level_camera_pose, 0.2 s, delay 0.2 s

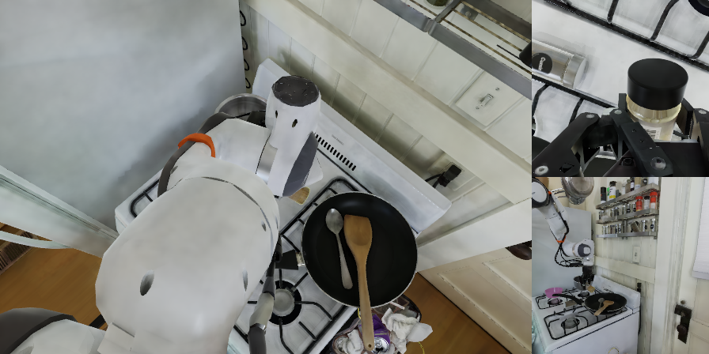R 32 774 288, -3 100 -7, 39 7 92, 45. Camera 902, -1 93 37, 100 1 0
R508694322497600493539507592045

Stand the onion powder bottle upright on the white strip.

R511692324497600493455505589004
